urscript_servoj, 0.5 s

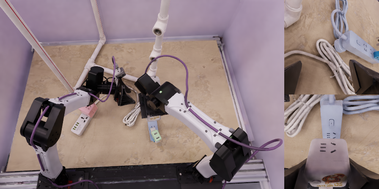R joints 39 92 79 -63 6 31, 245 -106 139, 25 7 -97, 13 -99 -4, 58. L joints -24 117 67 16 58 0, 363 -14 76, 5 -95 -31, -85 -21 49, 86. Camera -9 -49 909, 41 -2 -91, -5 -100 0
servoj([0.6745, 1.6072, 1.3811, -1.0934, 0.1073, 0.5380]) # right
rq_move(88) # right
servoj([-0.4121, 2.0496, 1.1694, 0.2817, 1.0095, -0.0040]) # left
rq_move(8) # left

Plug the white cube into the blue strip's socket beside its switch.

servoj([0.6902, 1.6120, 1.3005, -1.0392, 0.1293, 0.5629]) # right
rq_move(129) # right
rq_move(7) # left
